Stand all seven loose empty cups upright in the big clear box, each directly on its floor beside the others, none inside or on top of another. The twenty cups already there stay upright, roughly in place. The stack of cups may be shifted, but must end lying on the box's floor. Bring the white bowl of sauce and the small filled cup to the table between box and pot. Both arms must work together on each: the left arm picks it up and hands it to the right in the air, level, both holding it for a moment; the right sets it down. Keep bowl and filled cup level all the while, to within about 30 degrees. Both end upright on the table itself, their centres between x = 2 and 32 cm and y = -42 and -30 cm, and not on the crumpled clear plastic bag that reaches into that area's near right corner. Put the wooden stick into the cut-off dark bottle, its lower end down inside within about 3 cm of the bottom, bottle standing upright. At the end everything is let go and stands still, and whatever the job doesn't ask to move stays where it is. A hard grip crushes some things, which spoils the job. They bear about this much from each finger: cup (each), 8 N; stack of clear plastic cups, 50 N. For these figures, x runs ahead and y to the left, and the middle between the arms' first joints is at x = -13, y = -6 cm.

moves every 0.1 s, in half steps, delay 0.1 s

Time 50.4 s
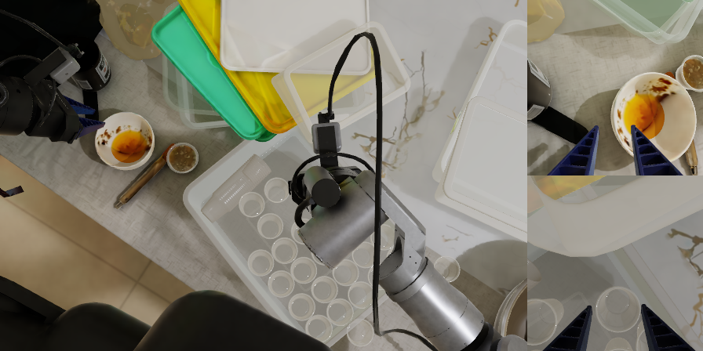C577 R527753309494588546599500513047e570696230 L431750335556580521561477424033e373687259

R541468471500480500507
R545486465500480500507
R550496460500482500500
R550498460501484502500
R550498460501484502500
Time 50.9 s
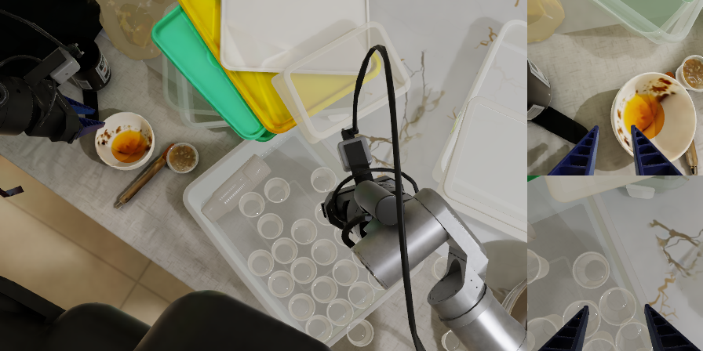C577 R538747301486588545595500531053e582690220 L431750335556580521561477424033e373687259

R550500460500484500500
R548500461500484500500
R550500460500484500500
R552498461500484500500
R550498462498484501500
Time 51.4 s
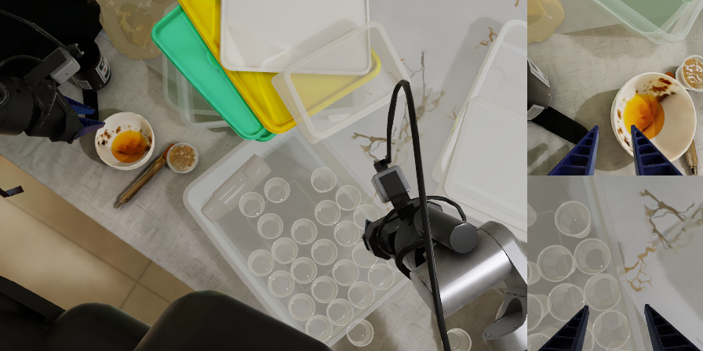C577 R551747291478588542589499546053e591684205 L431750335556580521561477424033e373687259

R550500462498486501500
R553502463500486500500
R554502460500484500500
R554500460500486500500
R555504462500486500500
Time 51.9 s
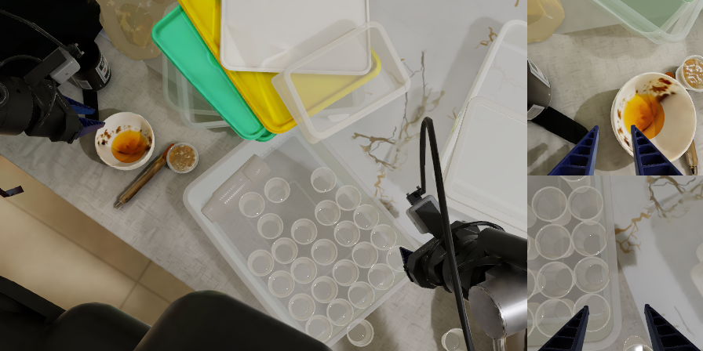C577 R564747281472588538580500560053e595676194 L431750335556580521561477424033e373687259

R551508464498484501500
R533506477498492501500
R527508482500494500500
R524512481501490502500
R528516480500492500500
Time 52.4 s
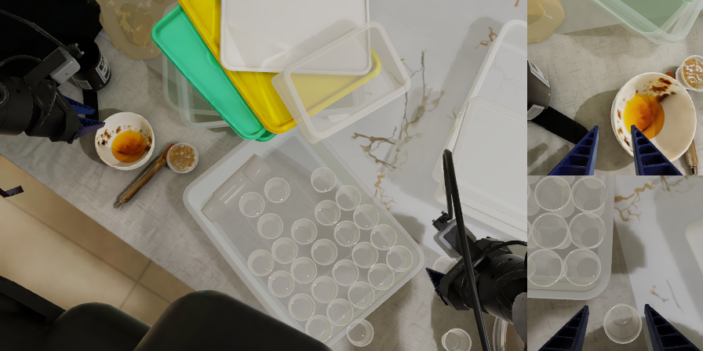C577 R573749273467588534572500569053e596672187 L431750335556580521561477424033e373687259

R521510488
R515510490498496501500
R513512494501496502500
R508512494501496502500
R505512493
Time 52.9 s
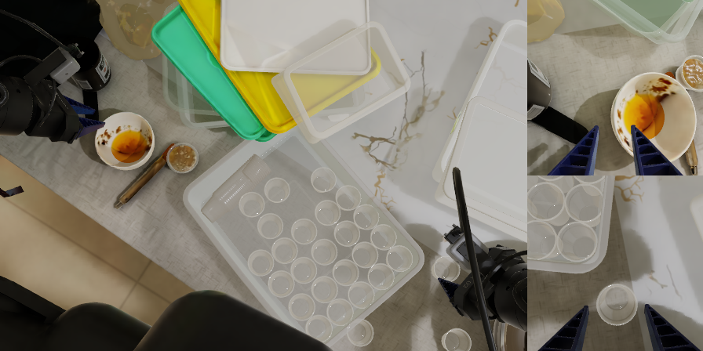C577 R578752270466588533568500573053e596672186 L431750335556580521561477424033e373687259

R506510495498496501500
R506510495
R505508497500498500500
R501504497
hold
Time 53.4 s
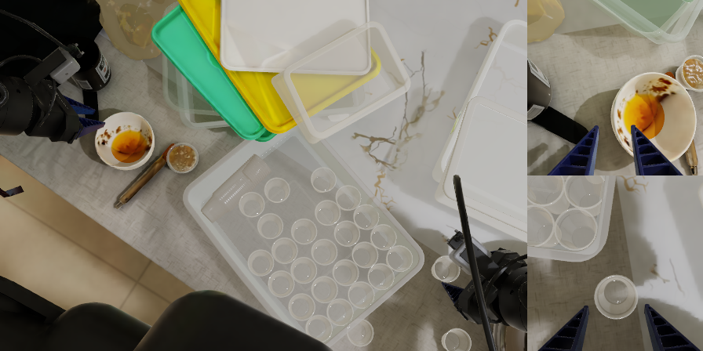C577 R579754269465588531566500575053e596673186 L431750335556580521561477424033e373687259

hold
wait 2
R494512505e497510508
R485534514e493528517
R484540517e492532520
R491522509e495516513
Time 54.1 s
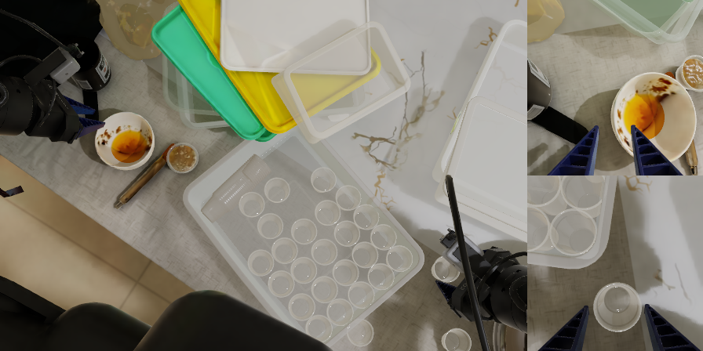C577 R577759270464588531566500575053e595676187 L431750335556580521561477424033e373687259

R500504504
hold
hold
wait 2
R502500499500500500494
R502500499500500500494
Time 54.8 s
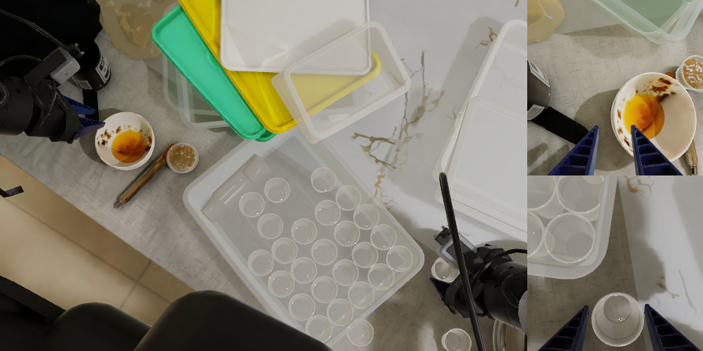C577 R576760271464588531566500575052e595678188 L431750335556580521561477424033e373687259

R502500499500500500488
R500500500500500500489
R500500500500500500493
hold
hold
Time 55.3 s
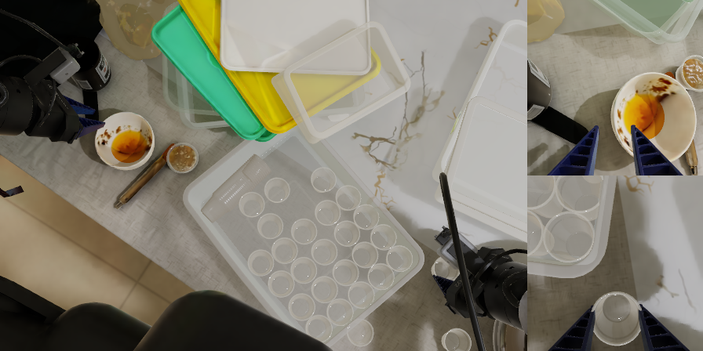C577 R577760271464588531566500575040e595677188 L431750335556580521561477424033e373687259

hold
R499474507500508500500
R499448516500518500500
R495428536502524499500
R490420547502528499500
R492448533502516499500
R497484512
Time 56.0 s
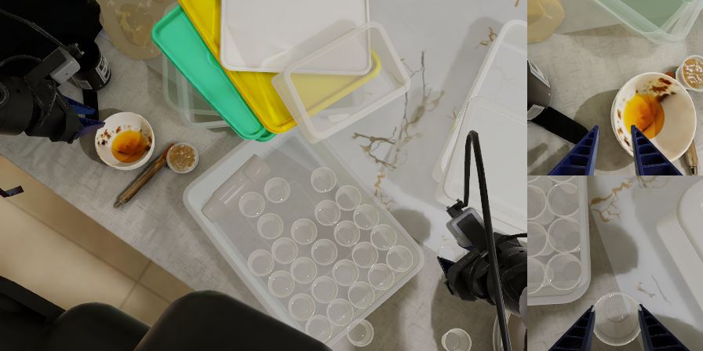C577 R576746278471588537580501561040e596672189 L431750335556580521561477424033e373687259

hold
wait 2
R481484516500512500500
R464470531500522500500
R445470538502520499500
R442484535502522499500
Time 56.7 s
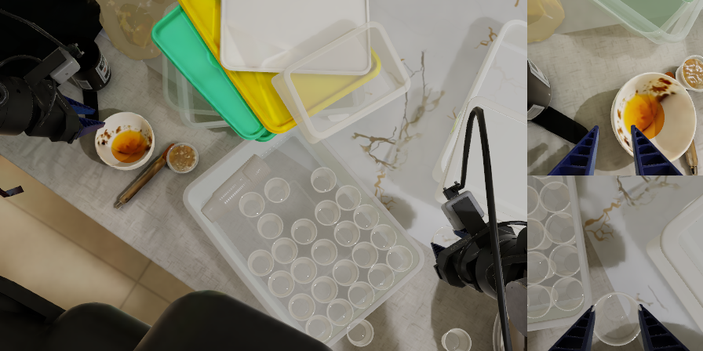C577 R572742282476588540587500550040e596672193 L431750335556580521561477424033e373687259

R437492531502520499500
R436496529500518500500
R435498527500518500500
R436498529500518500500
R435498527501518502500
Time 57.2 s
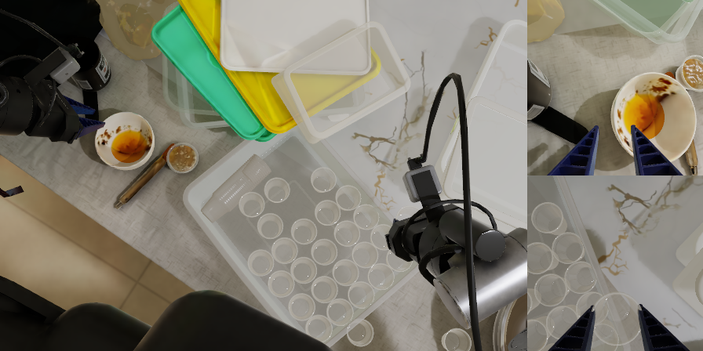C577 R557741290486588544595500531040e593679205 L431750335556580521561477424033e373687259

R436498529503518501500
R437500526500518500500
R436498529500518500500
R440500532500520500500
R441504529500520500500
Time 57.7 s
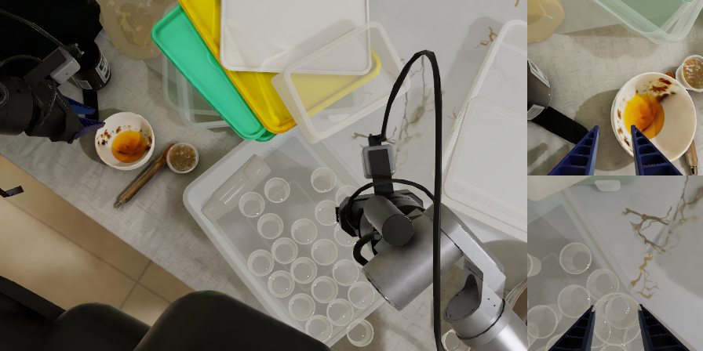C577 R541741298494588547599500512040e584687220 L431750335556580521561477424033e373687259

R442508531500520500500
R442512533500520500500
R447514533499520498500
R447516533499520498500e448496557
R448518534500522500500e447490555
